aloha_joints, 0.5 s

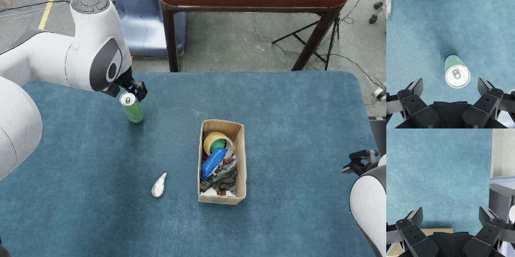R joints -9 -33 -13 -150 -8 118 31, 339 -394 291, -1 -1 -100, -100 3 1, 85. L joints 1 21 -9 -103 7 124 148, 639 177 209, 1 5 -100, 41 91 5, 85. Camera 247 -31 863, 39 0 -92, 1 -100 0
[0.013, 0.369, -0.149, -1.802, 0.120, 2.168, 2.579, 1.00, -0.155, -0.568, -0.222, -2.617, -0.144, 2.054, 0.534, 1.00]

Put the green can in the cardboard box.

[0.084, 0.457, -0.199, -1.729, 0.104, 2.177, 2.626, 1.00, -0.155, -0.568, -0.222, -2.617, -0.144, 2.054, 0.534, 1.00]
